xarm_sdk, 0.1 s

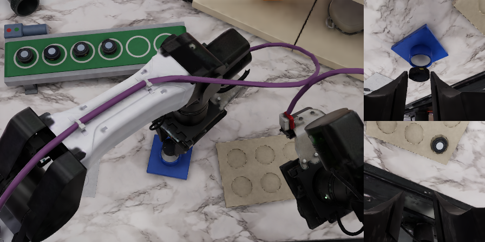R 171 -197 117, 28 17 -95, 51 -86 0, 43. L 279 28 68, 0 -1 -100, -70 -72 1, 30. Camera 23 18 853, 35 0 -94, 3 -100 1
right.set_servo_cartesian([171.0, -196.5, 116.7, -179.9, -18.9, 30.6])
right.set_gripper_position(426)
left.set_servo_cartesian([279.1, 28.3, 68.1, 179.7, -0.5, -44.2])
left.set_gripper_position(296)

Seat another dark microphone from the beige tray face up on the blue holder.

right.set_servo_cartesian([171.2, -196.2, 116.5, -179.9, -19.0, 30.7])
right.set_gripper_position(432)
left.set_servo_cartesian([276.9, 30.4, 69.2, 179.5, 0.3, -44.0])
left.set_gripper_position(0)
